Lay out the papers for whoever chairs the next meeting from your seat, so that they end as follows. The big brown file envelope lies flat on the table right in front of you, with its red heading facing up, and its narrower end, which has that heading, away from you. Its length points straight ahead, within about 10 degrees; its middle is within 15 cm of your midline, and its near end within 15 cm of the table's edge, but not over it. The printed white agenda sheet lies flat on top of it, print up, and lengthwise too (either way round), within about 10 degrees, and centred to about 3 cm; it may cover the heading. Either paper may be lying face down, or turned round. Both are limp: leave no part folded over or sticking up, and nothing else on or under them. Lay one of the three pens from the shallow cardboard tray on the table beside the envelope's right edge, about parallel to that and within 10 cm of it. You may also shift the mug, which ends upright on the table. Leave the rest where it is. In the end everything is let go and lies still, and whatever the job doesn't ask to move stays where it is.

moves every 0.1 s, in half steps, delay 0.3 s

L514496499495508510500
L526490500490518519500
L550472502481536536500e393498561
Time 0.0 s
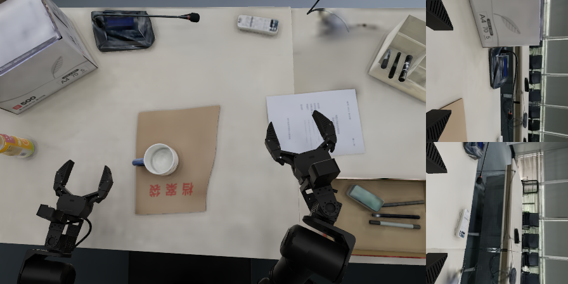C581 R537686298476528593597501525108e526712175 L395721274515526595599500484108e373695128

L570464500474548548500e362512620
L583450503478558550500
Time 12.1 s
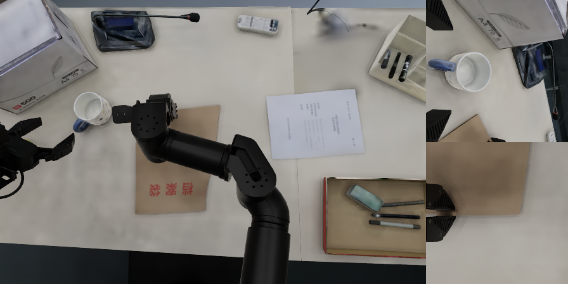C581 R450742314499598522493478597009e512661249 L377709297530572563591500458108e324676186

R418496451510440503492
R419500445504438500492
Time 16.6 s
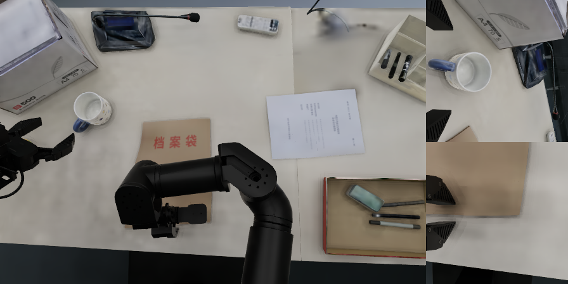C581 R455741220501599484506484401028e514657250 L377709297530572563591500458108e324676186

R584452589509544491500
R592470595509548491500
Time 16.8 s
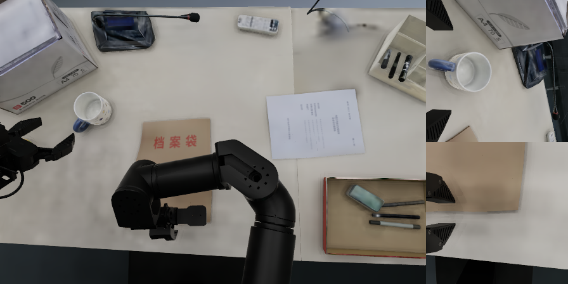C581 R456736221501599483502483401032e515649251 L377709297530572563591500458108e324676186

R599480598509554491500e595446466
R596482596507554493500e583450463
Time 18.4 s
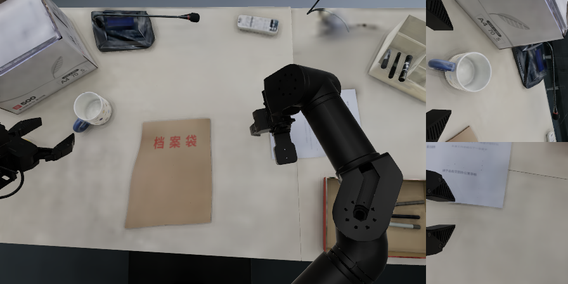C581 R529729294504600500401504485036e553632238 L377709297530572563591500458108e324676186

R502516506
R502506502
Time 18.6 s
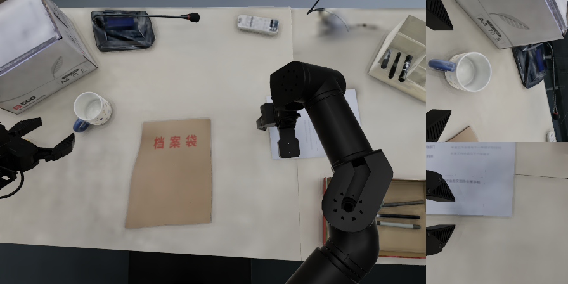C581 R534734297505600501401505491036e550635239 L377709297530572563591500458108e324676186

hold
hold
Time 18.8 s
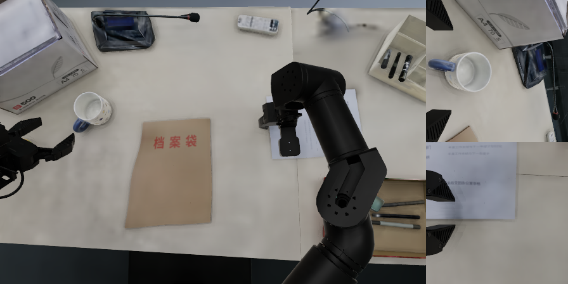C581 R535737298505600500400505493036e549636240 L377709297530572563591500458108e324676186

hold
hold
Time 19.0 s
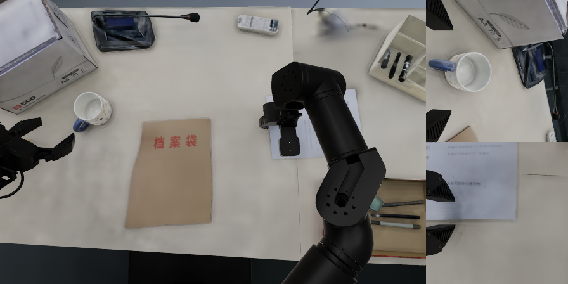C581 R535738299505600501400505494036e549637240 L377709297530572563591500458108e324676186

R496510496
R494516495
R493518493
R496516494
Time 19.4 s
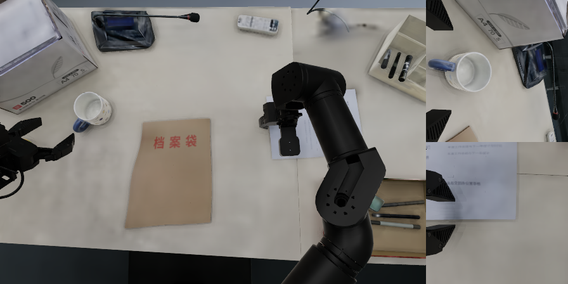C581 R535738299505600501400505494036e549637240 L377709297530572563591500458108e324676186

R496512496
R498512496
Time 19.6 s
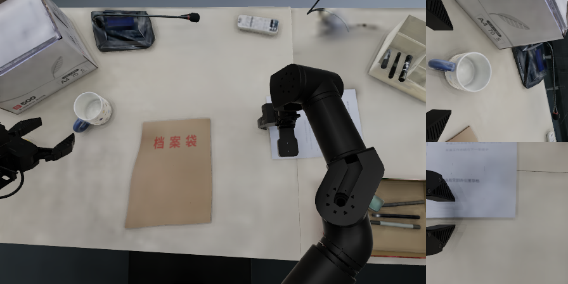C581 R534740298505600501400505494036e549638240 L377709297530572563591500458108e324676186

R498514496
R498514496
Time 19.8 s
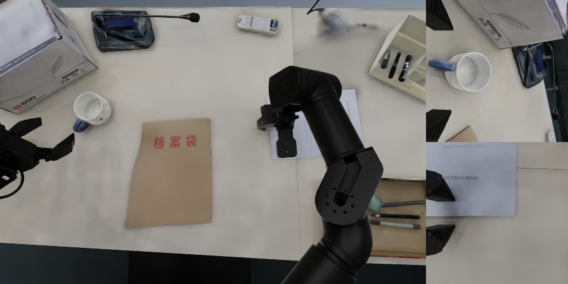C581 R534741298505600501400505494036e549638240 L377709297530572563591500458108e324676186

R500508498500500498464
R500502500500500500464
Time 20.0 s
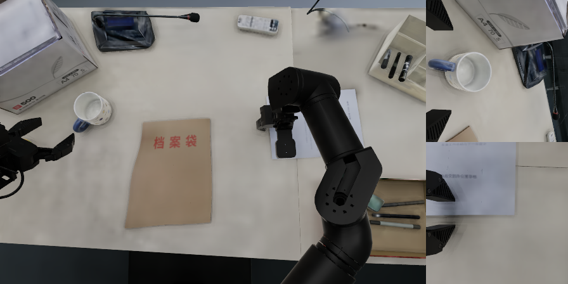C581 R533742298505600501400505494036e549639240 L377709297530572563591500458108e324676186

R500500500500500500474
R494502499500500502492
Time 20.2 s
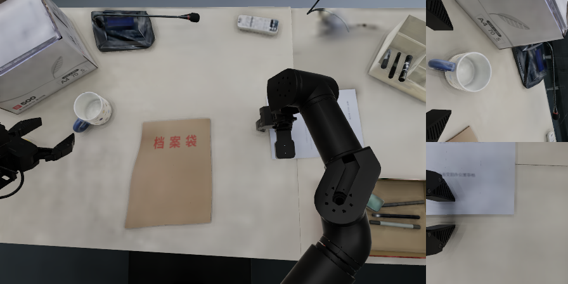C581 R533743297505600501400505494031e549639240 L377709297530572563591500458108e324676186

R496502498500500500492
R496502498500500500492
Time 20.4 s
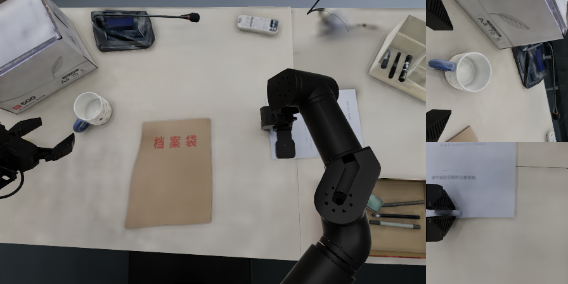C581 R534743298506600501400506494009e549639240 L377709297530572563591500458108e324676186

R496502498
hold
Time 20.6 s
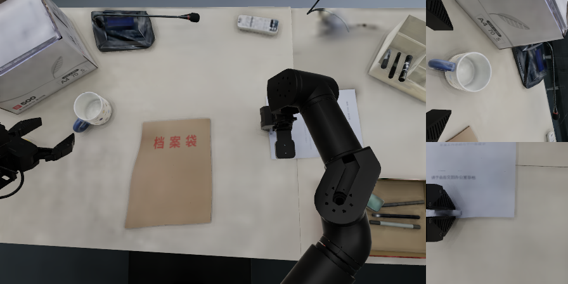C581 R534743298506600501400506494009e549639240 L377709297530572563591500458108e324676186

hold
hold
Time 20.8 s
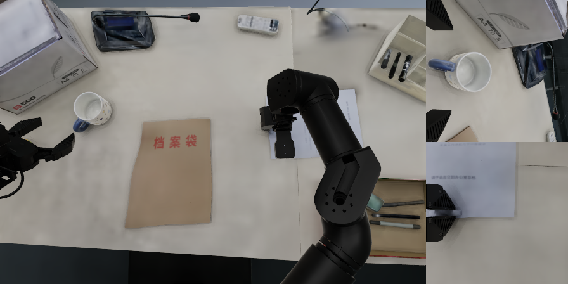C581 R533743298506600501400506494009e550639240 L377709297530572563591500458108e324676186

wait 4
R485492487498498502492
R474482478498496504492
R444474455499490508492
R420472436501488510492
R403476424500484506492
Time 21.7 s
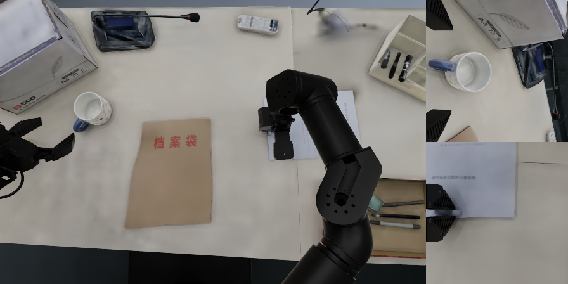C581 R531742296505600500400505493009e551639239 L377709297530572563591500458108e324676186

R403482422500484502492
R397486422500484500492
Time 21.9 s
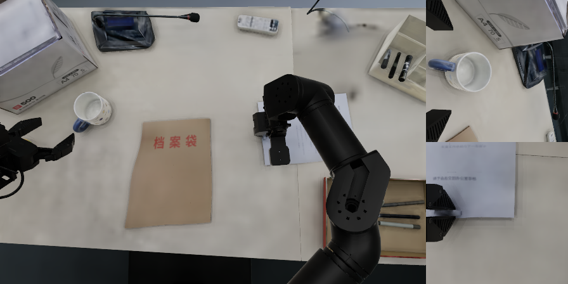C581 R525740291502600500401502490009e554637237 L377709297530572563591500458108e324676186

R400490426500486500492
R385494441500490500492e481516518
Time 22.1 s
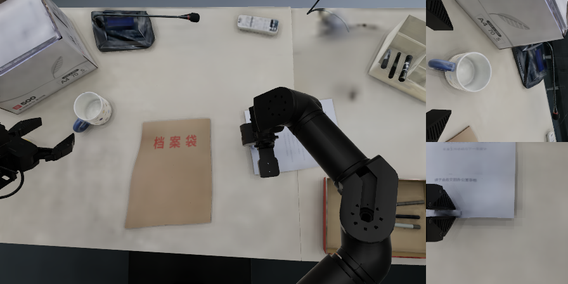C581 R515738283500600500401500485009e557636234 L377709297530572563591500458108e324676186

R374498458e460524531
R362502461
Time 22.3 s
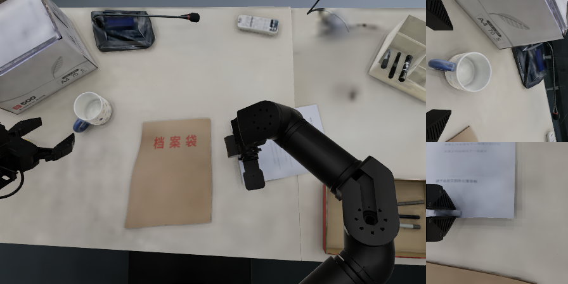C581 R504737275500600500402500480009e558635234 L377709297530572563591500458108e324676186

R366502463
R368502463
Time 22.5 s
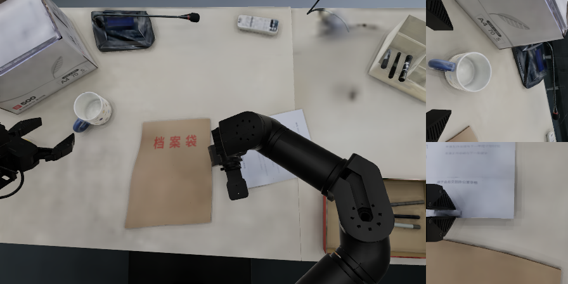C581 R493736271501600501402501478009e555637236 L377709297530572563591500458108e324676186

R368502463
R366502463e413536535
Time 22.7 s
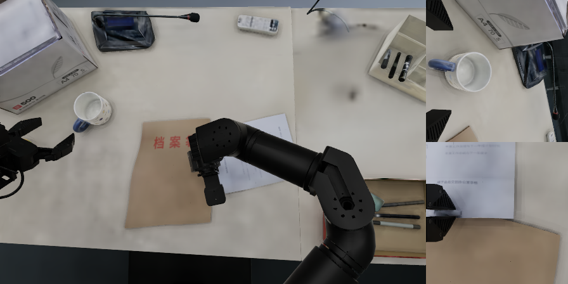C581 R479737267500600500402500478009e549638240 L377709297530572563591500458108e324676186

R367504465498498502492e408544528
R364504463497500510492
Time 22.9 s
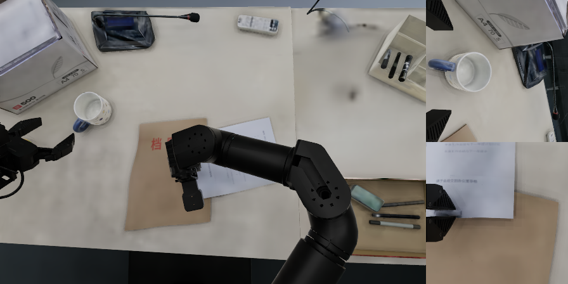C581 R465737264500600501402500478009e541640245 L377709297530572563591500458108e324676186

R367502465497500512492
R376502478497506512492
